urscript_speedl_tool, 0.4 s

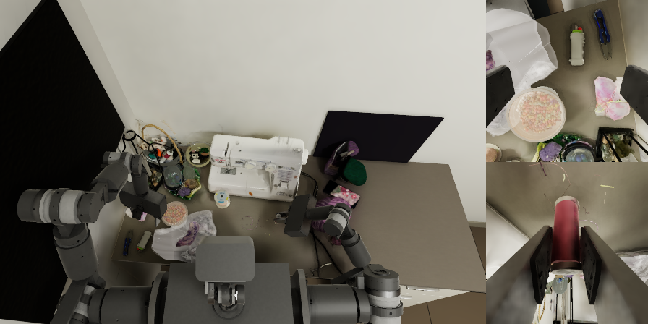R 145 1143 445, -61 76 22, -35 -1 -94, 19. L -361 1041 406, -15 97 -19, -94 -8 34, 85. Camera 1230, 0 85 53, 100 0 0

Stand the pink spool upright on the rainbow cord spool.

speedl(in_tool([-0.230, -0.007, 0.084, 0.34, 0.01, 0.44]), a=5) # right
rq_move(255) # right
speedl(in_tool([0.000, 0.000, 0.000, 0.00, 0.00, 0.00]), a=5) # left
rq_move(1) # left
